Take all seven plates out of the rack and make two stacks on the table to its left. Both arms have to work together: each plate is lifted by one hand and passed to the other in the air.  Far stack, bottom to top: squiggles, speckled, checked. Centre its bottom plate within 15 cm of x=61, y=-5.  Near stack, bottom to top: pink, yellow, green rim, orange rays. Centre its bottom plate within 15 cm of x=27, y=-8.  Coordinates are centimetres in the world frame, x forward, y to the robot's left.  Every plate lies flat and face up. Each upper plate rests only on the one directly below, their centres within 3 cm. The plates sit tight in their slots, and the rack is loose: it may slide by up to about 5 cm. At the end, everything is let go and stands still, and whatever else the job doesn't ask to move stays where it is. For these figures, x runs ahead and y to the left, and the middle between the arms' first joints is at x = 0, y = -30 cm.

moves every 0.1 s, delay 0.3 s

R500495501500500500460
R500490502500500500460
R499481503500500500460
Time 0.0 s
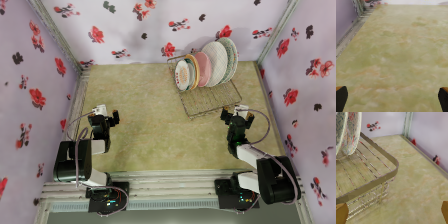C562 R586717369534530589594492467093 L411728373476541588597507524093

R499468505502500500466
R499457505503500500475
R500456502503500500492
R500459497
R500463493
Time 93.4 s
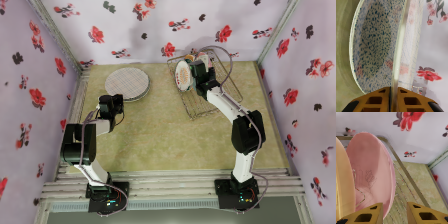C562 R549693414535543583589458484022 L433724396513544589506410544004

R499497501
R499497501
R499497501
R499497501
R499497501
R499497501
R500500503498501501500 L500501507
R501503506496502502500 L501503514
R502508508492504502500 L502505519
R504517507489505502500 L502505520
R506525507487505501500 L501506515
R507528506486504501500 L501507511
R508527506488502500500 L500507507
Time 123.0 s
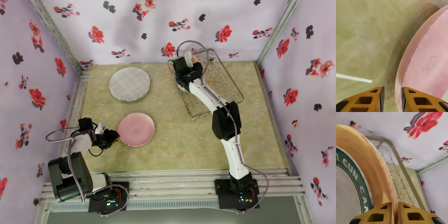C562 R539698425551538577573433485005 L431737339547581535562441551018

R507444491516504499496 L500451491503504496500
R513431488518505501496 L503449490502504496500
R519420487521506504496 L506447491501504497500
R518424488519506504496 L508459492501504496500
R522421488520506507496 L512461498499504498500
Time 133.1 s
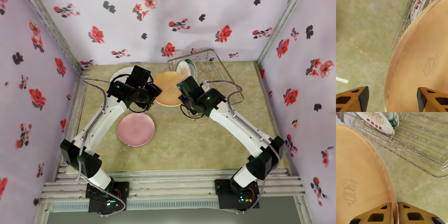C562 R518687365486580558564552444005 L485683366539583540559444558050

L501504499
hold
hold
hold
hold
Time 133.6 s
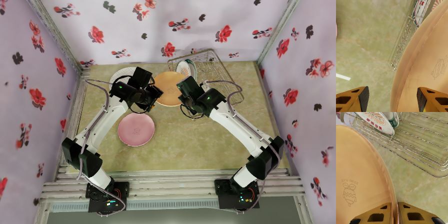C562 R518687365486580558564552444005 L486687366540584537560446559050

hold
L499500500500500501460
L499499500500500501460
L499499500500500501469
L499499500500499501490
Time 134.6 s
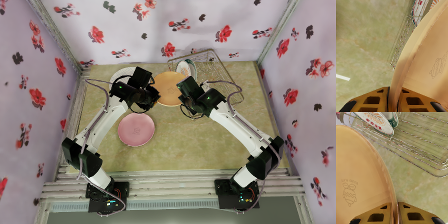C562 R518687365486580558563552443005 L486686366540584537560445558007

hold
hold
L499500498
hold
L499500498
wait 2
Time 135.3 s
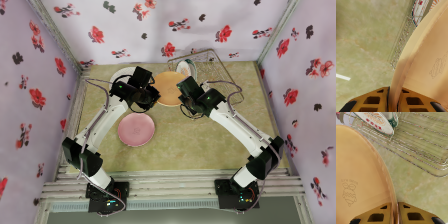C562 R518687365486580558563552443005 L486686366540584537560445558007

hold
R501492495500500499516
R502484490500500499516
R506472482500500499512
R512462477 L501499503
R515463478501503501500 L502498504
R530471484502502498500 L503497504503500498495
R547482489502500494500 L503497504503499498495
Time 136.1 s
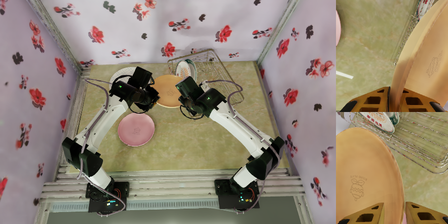C562 R517684363485581557567551445019 L485687365539585535561448560006

R544490493501501494500 L502497504503499498495
R541500501501499492500 L494502503502500499495
R532508507501495490500 L485507501501501500495
R523513515502493490500 L473512497501503502495
R516510522505492492500 L463511495501504502495
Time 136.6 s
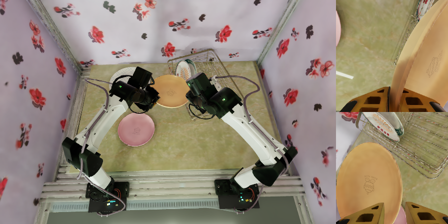C562 R525673361484576563569554452019 L485687365539585535561448559006

R506504519505492495500 L466502494503504500495
R500504521506491496500 L469499491504506499495
R498506525506491496500 L470501488504507498495
R498511527505492495500 L470505486503507499495
R498514530505492494500 L469508484502507499495
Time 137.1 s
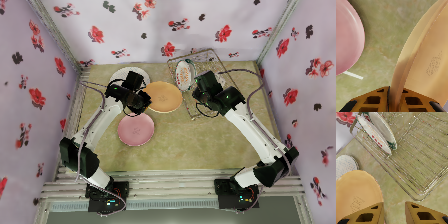C562 R532677368489575565581545462019 L474697364534589530565455561006

R497516531505491494500 L471510483502507498495
R498514529505492495500 L473509483502507498495
R499514530505492495500 L474510482502507497495
R499513530506492494500 L475511481503507497495
R500514528505493494500 L477511482503507497495
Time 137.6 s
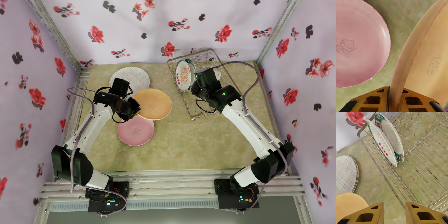C562 R532680377488570570590538477019 L461704358533591527570458558006

R501515529506492494500 L478514481503507497495
R502515530506492493500 L478516483503507496495
R503514528506493494500 L481515483503506496495
R504515530507492493500 L481517483503505496495
R505516531508491491500 L483517484504505496495
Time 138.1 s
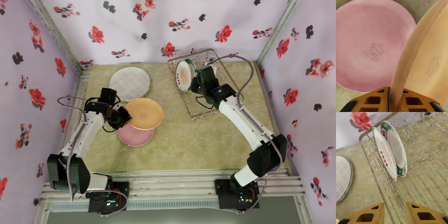C562 R532685388489566575596528490019 L449713351534591523573459555006

R505513526506493494500 L488512488504504496495
R505513526506493494500 L490510490504504496495
R504512525506494494500 L493507492505503496495
R504511523505495495500 L494506492504502496495
R504513521504496497500 L497502493503502496495
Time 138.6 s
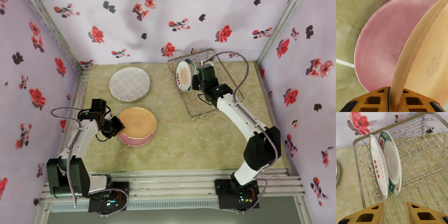C562 R534690398490560579599513502019 L440724344535591521574460554006

R503513518503497499500 L500499496503502496495
R503512516502498500500 L501498496503501496495
R502511514501498501500 L501498495502501496495
R502511512 L502498494501500496495
R502510511500499503500 L502496496502500496495
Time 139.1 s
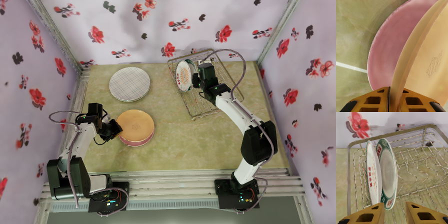C562 R536693405491556583599502510019 L437727343535591523575458551006

R501509511500500504500 L503495495501500496495
R500509512500500505500 L503494496501500495495
R500508510499501505500 L504494496501500495495
R501506508499501506500 L504494496501500496495
R501502506500501506500 L504495495501500497495
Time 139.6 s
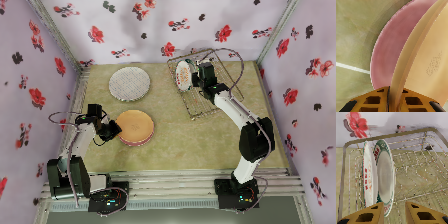C562 R536696408491555583599498512019 L436728343535591523575458551006

R501499506500501506500 L503497495
R501500506500501506500 L502500496
R501500505500501506500 L500502497
R501500505500502506500 L500502497
R499499503500502505500 L500502497
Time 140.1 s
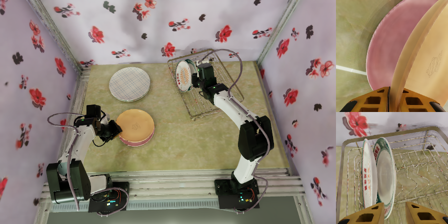C562 R536697409490555583599498513019 L437727342538589526574454549006

R498498502500501504500 L500502497
R499497501 L500502498
R499496501
R500496501
R500497501
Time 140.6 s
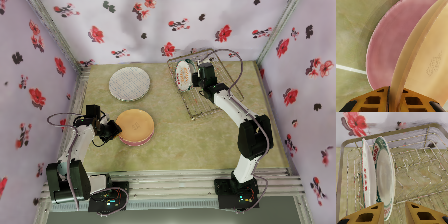C562 R536699410489556582599502512019 L437727342538589525574454550006

R501498500
hold
hold
R501502503497500499500 L499505500
R500504505494499499500 L499509500
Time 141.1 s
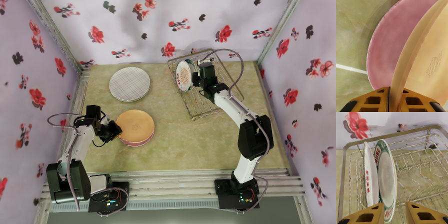C562 R536698410488555583599503512019 L437727342538589525574454550006

R500508507490499498500 L499513500
R500517503486498497500 L498514503
R500525501484498497500 L497513506
R500530500483498497500 L497512509504500500495
R500531500486498497500 L497512510505500500495
R500530501489499498500 L497512510505500500495
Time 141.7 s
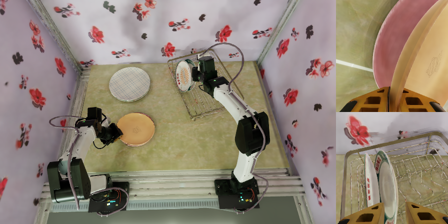C562 R535694415488555582599504512019 L437730339539590521573456552006

R500527501491499498500 L498511509505501500495
R500523502493499498500 L498509508504501500495
R500517500494499498500 L497508506503500501495
R502516499495499498500 L496506505
R502515500495499498500 L496506504
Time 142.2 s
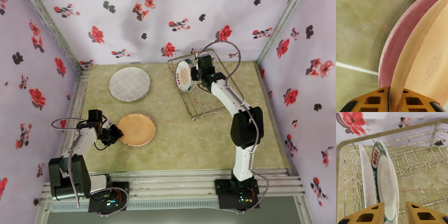C562 R535702420488564576599504513019 L437735340540589523573454551006

R503516501495499498500 L495505503
R502515501496499498500 L496505503
R502515500496499498500 L495505503
R502514501496499498500 L495505503
R502513501497499498500 L496504502
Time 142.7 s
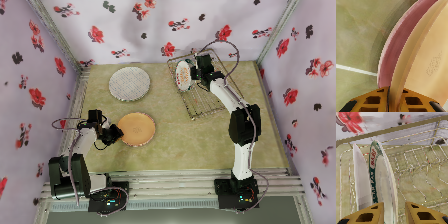C562 R535704422488564575599504512019 L438735341541588525572452550006

R501511500497499499500 L496503500
R501510498497498498500 L497503499
R500509497497498498500 L497503499
R500509497497498498500 L497502499
R500509497497498498500 L497502498
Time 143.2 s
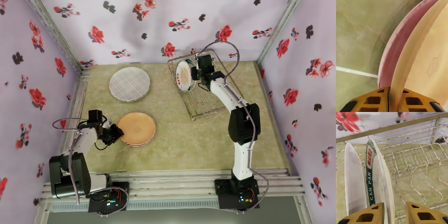C562 R536706423488565575599504512019 L437736342541587526572451549006

R500509497497499498500 L497502498
R500507497497499498500 L497502498
R500506497 L497502498
R500504497 L497502498
R500501498 L497502498
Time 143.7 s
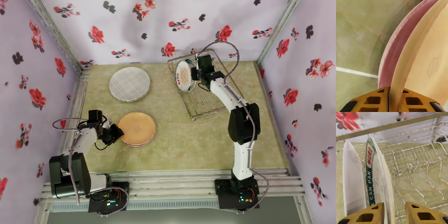C562 R536707423488566574599504512019 L437736342541587526572451549006

L497502498
L497502498
L497502498
L497502499
L498502499
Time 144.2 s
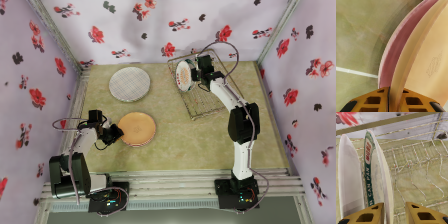C562 R536708422488568573599503513019 L437736342541587526572451549006

R498500500501502499480 L498502499499500501514
R498500500501503497480 L498501499499500501509
R502500501501505497494 L498495498500500499506
R503500502500505499495 L504483500502502493500
R502494502501504499495 L501476498503502493500
